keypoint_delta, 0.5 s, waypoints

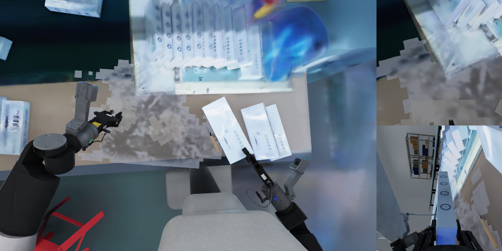R 199 574 -77, -58 9 81, 11 99 -4, 29. L -274 621 60, 16 88 45, 94 0 -33, 25. Camera 701, 0 100 2, 100 0 0

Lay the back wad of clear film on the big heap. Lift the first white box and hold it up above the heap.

R395501615461498460451468462 L555524472497502492547501484
